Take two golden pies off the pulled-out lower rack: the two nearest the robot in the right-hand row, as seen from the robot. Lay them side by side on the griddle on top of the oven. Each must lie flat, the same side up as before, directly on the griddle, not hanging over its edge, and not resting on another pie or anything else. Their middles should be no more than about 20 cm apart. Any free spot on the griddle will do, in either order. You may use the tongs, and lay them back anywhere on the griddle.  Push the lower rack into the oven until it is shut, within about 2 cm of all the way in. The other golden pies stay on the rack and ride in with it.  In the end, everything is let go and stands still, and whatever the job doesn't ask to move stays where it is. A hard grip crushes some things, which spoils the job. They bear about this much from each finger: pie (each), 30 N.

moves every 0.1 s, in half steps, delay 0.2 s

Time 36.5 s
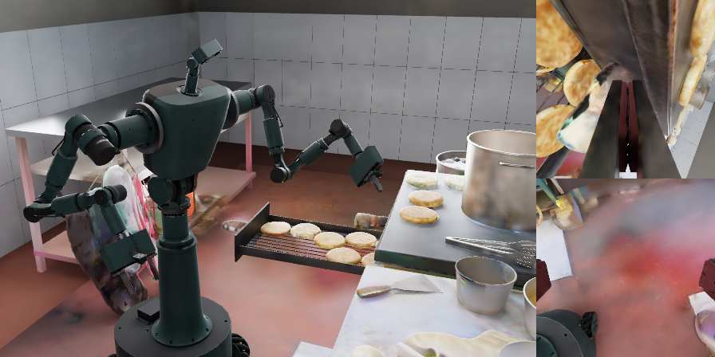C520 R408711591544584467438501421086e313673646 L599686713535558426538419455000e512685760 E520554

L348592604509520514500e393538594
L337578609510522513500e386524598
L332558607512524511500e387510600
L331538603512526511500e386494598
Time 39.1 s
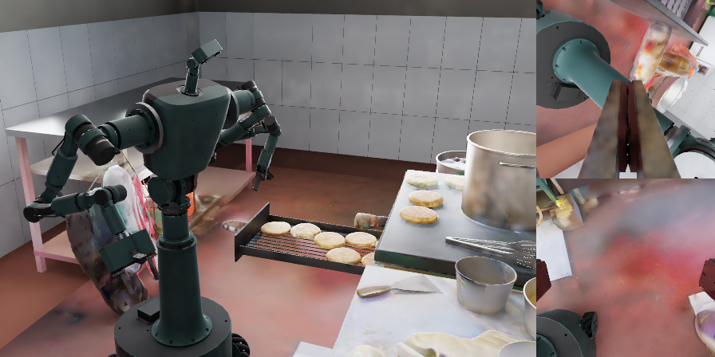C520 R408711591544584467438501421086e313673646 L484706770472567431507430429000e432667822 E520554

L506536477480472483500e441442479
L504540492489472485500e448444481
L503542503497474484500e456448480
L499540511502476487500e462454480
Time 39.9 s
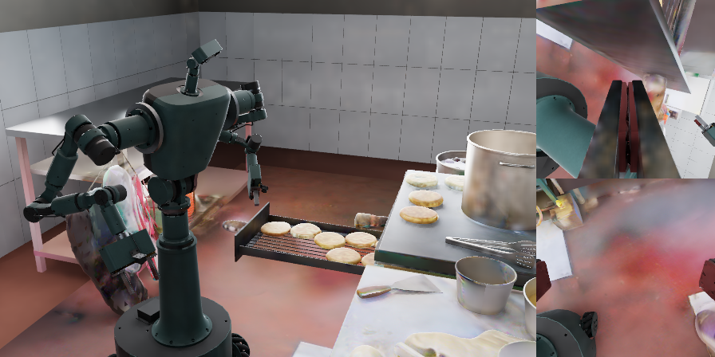C520 R408711591544584467438501421086e313673646 L486720766511556418509417444000e413648814 E520554

hold
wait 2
L507506496
L515514489
L519516486503498501500
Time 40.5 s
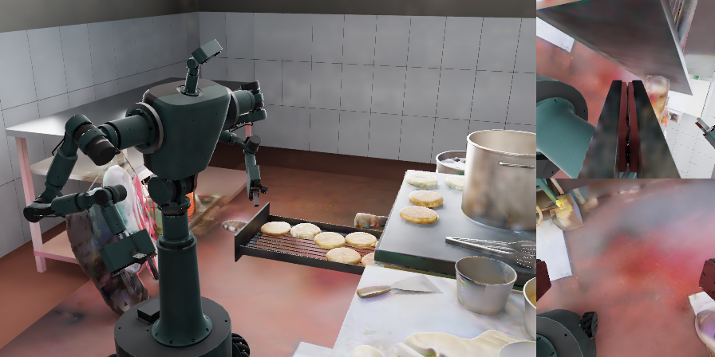C520 R408711591544584467438501421086e313673646 L486721766513556418509417444000e413647814 E520554

L519516488
L519516488
L512508490
L509502495
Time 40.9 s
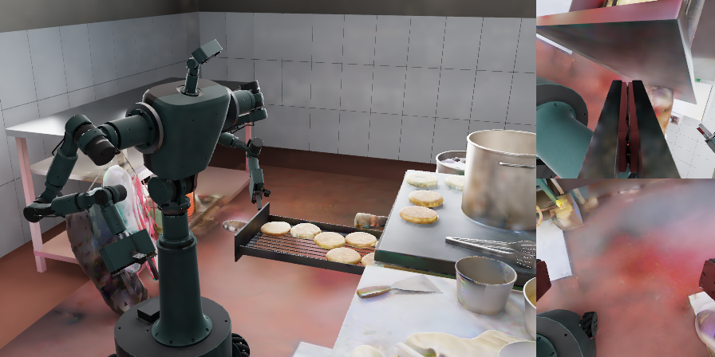C520 R408711591544584467438501421086e313673646 L490724763513557419510418444000e414651813 E520554

L513500496
L515500493
L515500493
L521500493
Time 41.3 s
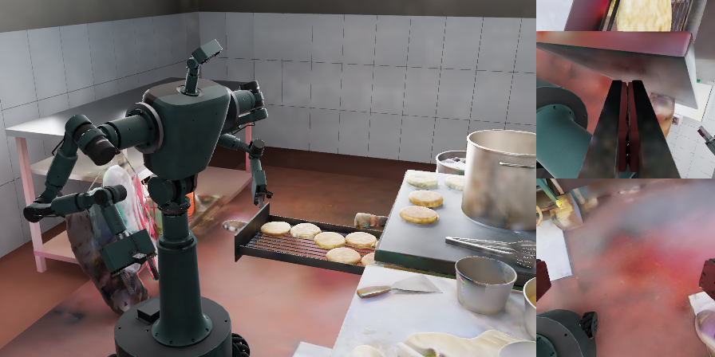C520 R408711591544584467438501421086e313673646 L492725762513557419510418444000e416655813 E520554

L525500492
L526500490
L528500489497496499500
L528500489
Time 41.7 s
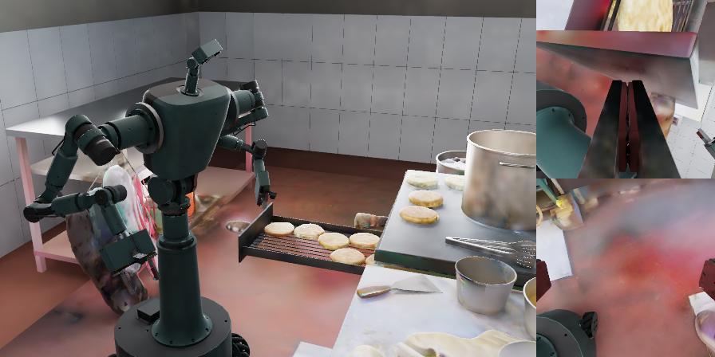C520 R408711591544584467438501421086e313673646 L496725760513557419511418444000e419658814 E520554

L528500489499496498500
L528500489499496498500
L528500489500496500500
L528500489499494498500
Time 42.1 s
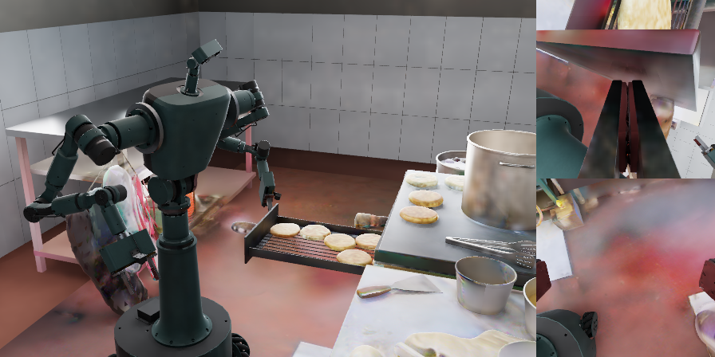C520 R408711591544584467438501421086e313673646 L502726758515556419512417445000e421662813 E520554

L529500491
L519500494
L519498492498496501500
L524500490
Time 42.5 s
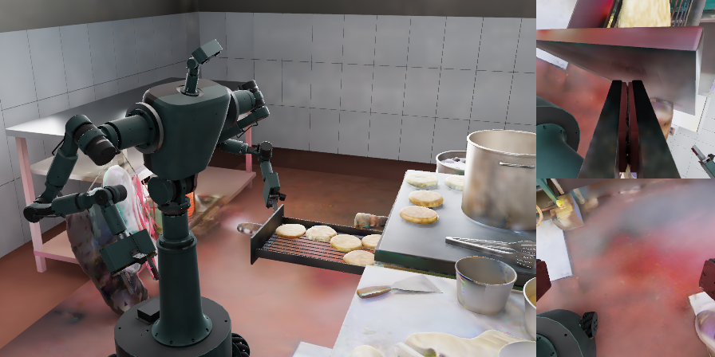C520 R408711591544584467439501421086e313673646 L507726756518556419513417446000e423665812 E520554

L528500489499496498500
L528500489
L529500491499496498500
L529500491499494498500
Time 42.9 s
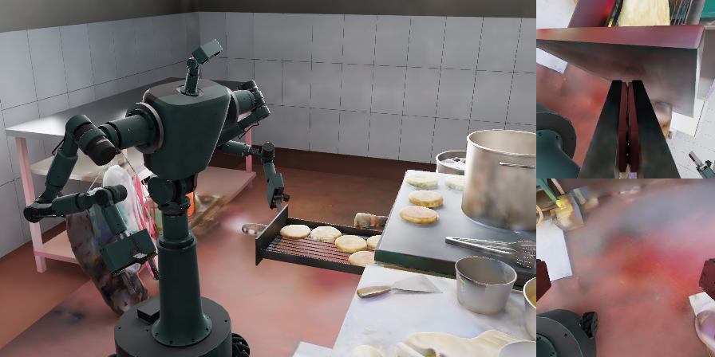C520 R408711591544584467439501421086e313673646 L512726754520555419514417447000e426668811 E520554

L528500489498494501500
L528500489
L519498492
L519498492499496498500
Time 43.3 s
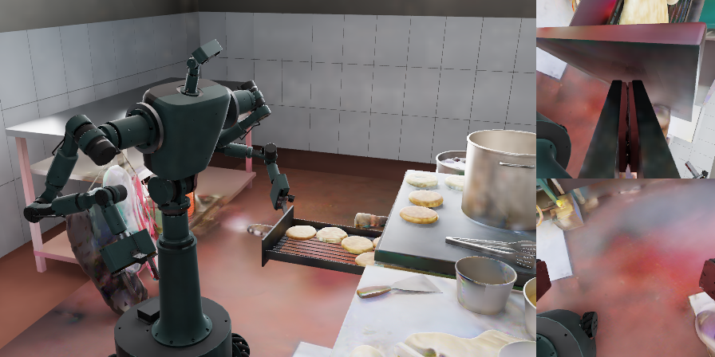C520 R408711591544584467439501421086e313673646 L518726752523555419516416448000e429672809 E520554

L524500490
L528500489499496498500
L528500489499494498500
L529500491
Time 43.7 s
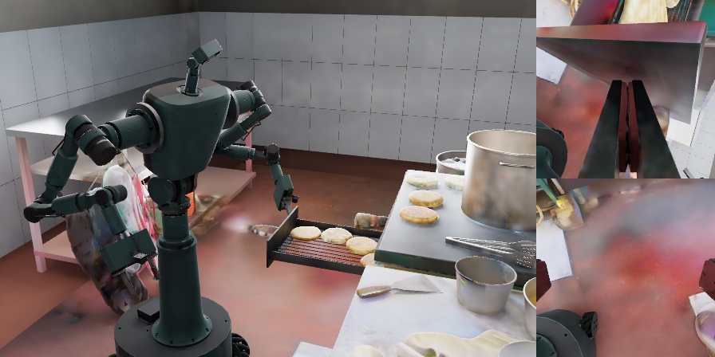C520 R408711591544584467439501421086e313673646 L522726750525554420516416448000e431675807 E520554

L529498491498496501500
L528498489498496499500
L528500489499496498500
L519500492
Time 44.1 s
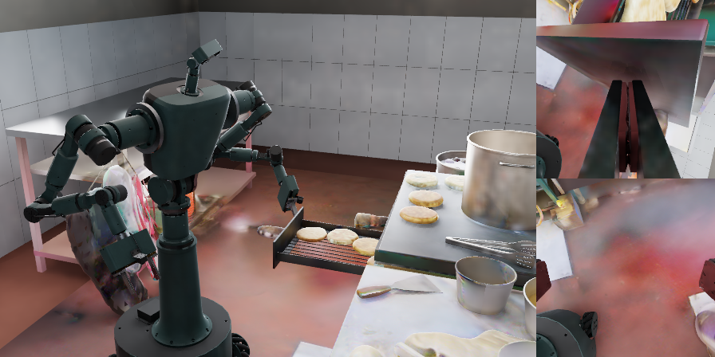C520 R408711591544584467439501421086e313673646 L528726748528553420518415450000e435678805 E520554

L520498492499496498500
L524500490
L528500489498496501500
L528498489498494501500
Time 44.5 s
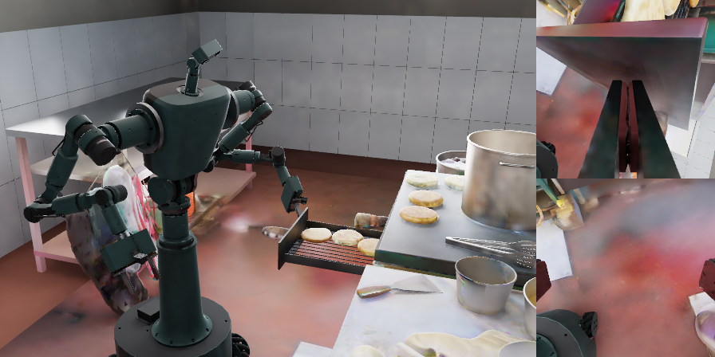C520 R408711591544584467439501421086e313673646 L531726747530553421518415450000e437680804 E520554

L528498489
L528500489499496498500
L528500489
L529498491499496498500
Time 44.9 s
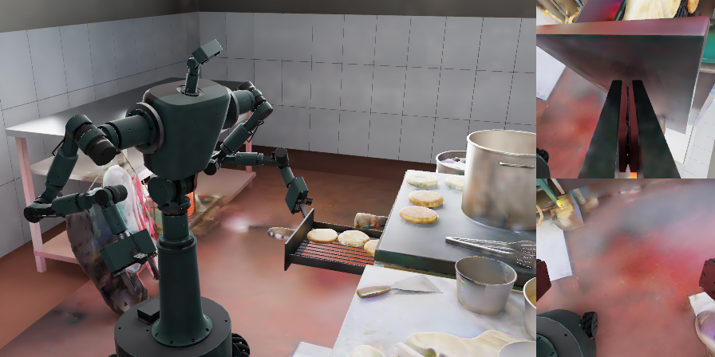C520 R408711591544584467439501421086e313673646 L538726744533552421520415452000e441683801 E520554

L519498494
L519500492500496500500
L524500490498496501500
L528498489498496499500
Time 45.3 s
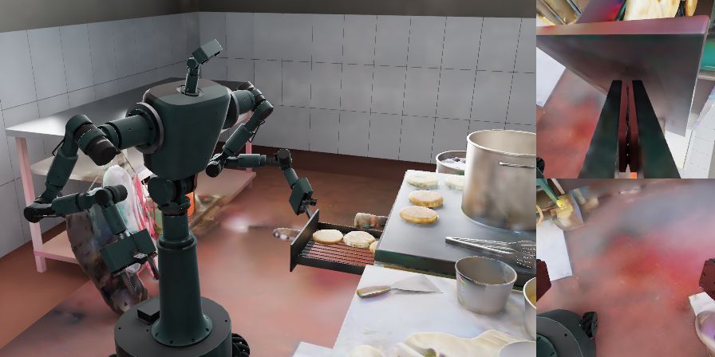C520 R408711591544584467439501421086e313673646 L543726743535552422521415452000e444685799 E520554

L528498489499496498500
L528500489500496500500
L528500489500494500500
L528498489
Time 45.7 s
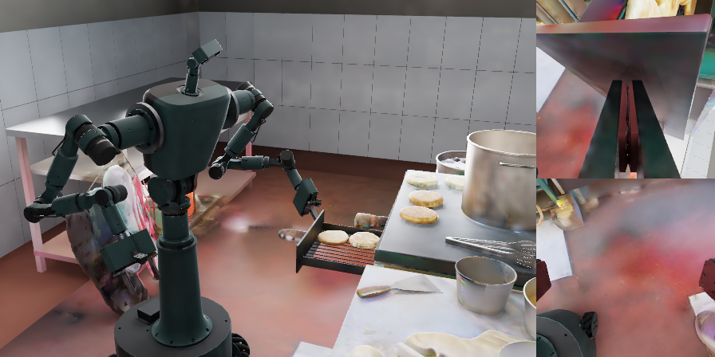C520 R408711591544584467439501421086e313673646 L548726741537551423522414454000e447687796 E520554

L528500489498496499500
L519500494
L519498492500498500500
L524498490500496500500
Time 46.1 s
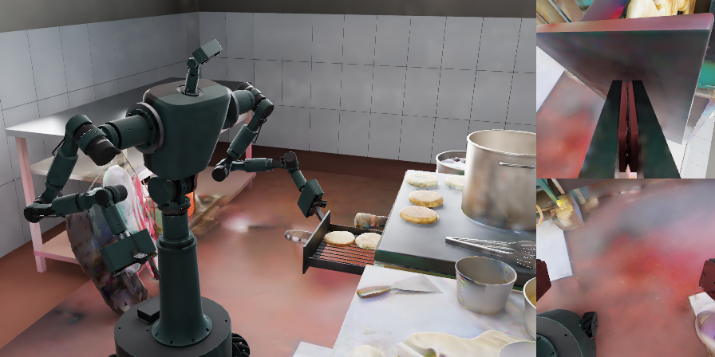C520 R408711591544584467439501421086e313673646 L553726738540550424523414455000e451689793 E520554

L528498489
L528500489499496498500
L528500489499494498500
L528498489
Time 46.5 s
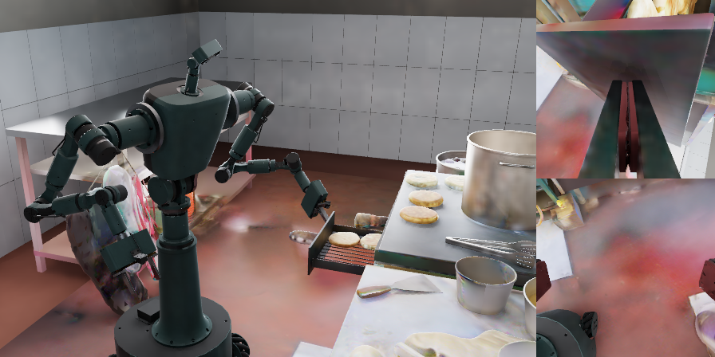C520 R408711591544584467439501421086e313673646 L558726737542550424524414456000e454690791 E520554

L528498489498496499500
L526500490
L517500493500496500500
L519498492
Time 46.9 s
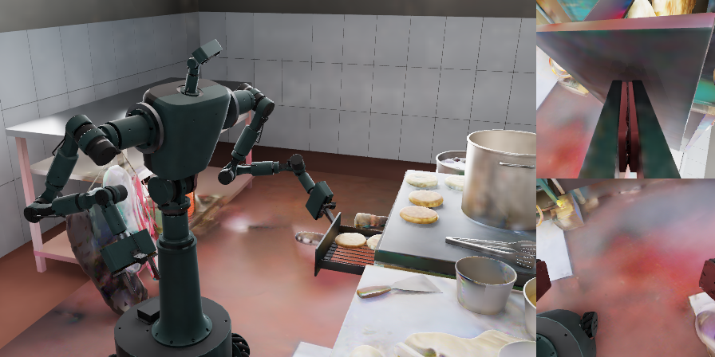C520 R408711591544584467439501421086e313673646 L563726735545549425525413457000e458692788 E520554

L524498490498496501500
L528498489498496499500
L528500489499496498500
L528498489
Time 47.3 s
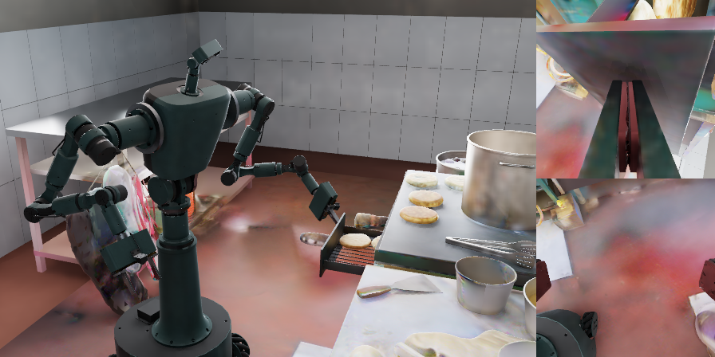C520 R408711591544584467439501421086e313673646 L568726733547549427526413459000e461693786 E520554

L528498489499496498500
L528498489498494499500
L528498489
L519498492
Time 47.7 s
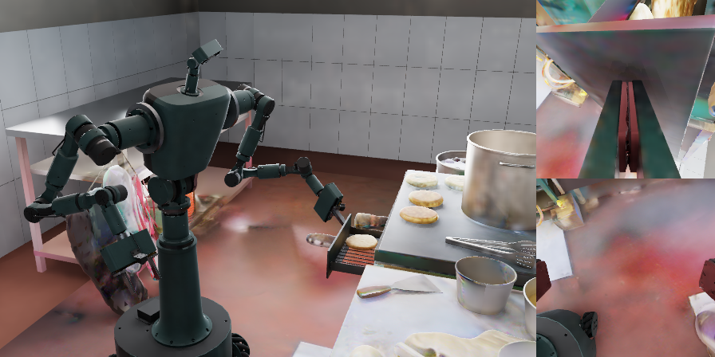C520 R408711591544584467439501421086e313673646 L573726731549549427526413459000e465693783 E520554

L519498492500496500500
L524500489
L528498489499496498500
L528498489499494498500
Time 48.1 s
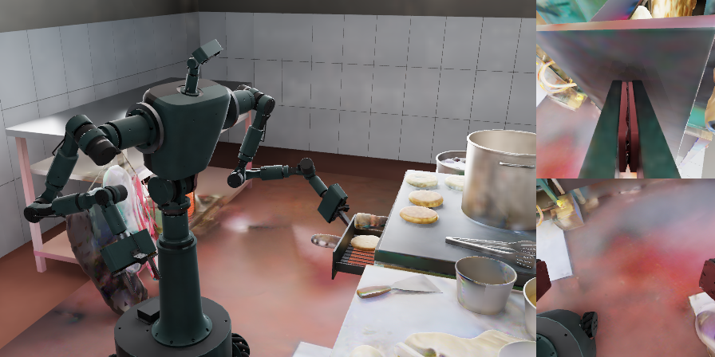C520 R408711591544584467439501421086e313673646 L578726730551548428528412461000e468694781 E520554

L528498487
L528498489498496499500
L526498490
L526498490500496500500
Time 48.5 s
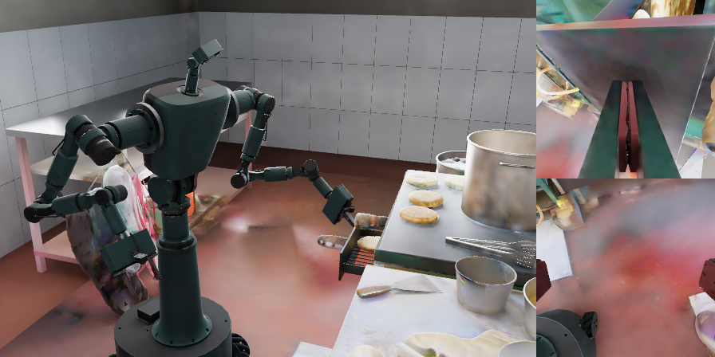C520 R408711591544584467439501421086e313673646 L584726727554547430529412462000e472694777 E520554

L519498492
L519498492499496498500
L524500490
L528498489498496499500
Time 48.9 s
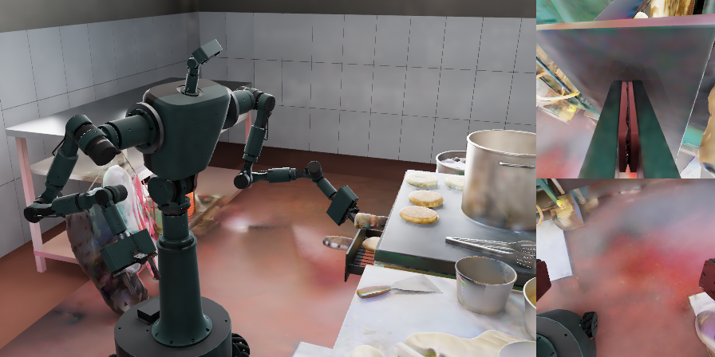C520 R408711591544584467439501421086e313673646 L589726725556547431529412463000e475694775 E520554

L528498489
L528498489500496500500
L528498489500494500500
L528498487
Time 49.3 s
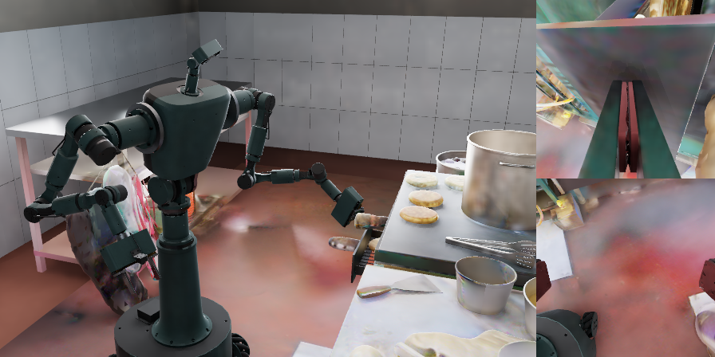C520 R408711591544584467439501421086e313673646 L594726723558546432530411465000e479694773 E520554

L528498489498496499500
L519498494
L517498493
L522500491500496500500
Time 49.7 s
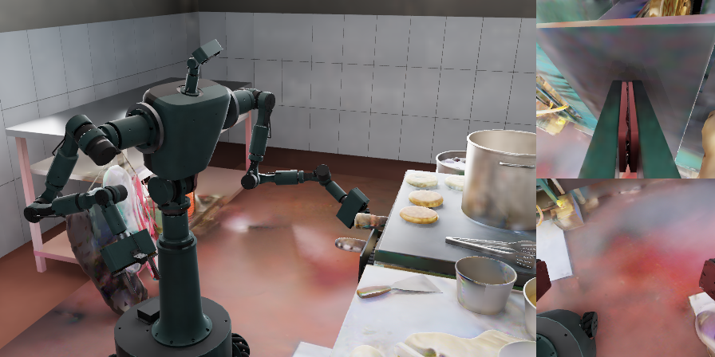C520 R408711591544584467439501421086e313673646 L600726721560545434531411467000e483693769 E520554

L528498489
L528498489499496498500
L528498489499494498500
L528498487
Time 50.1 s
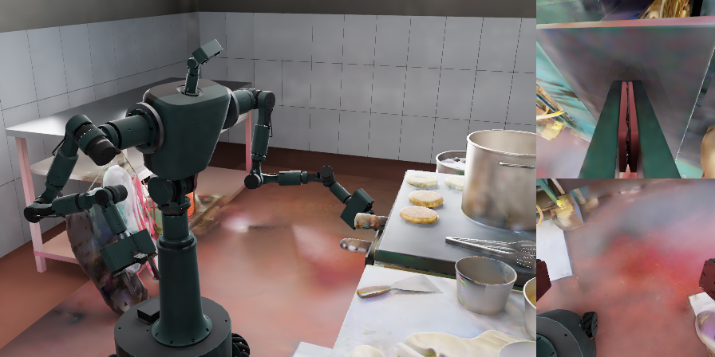C520 R408711591544584467439501421086e313673646 L605727719562545435531411468000e486693767 E520554

L528498489498496501500
L526498490498496499500
L517498493
L513498494
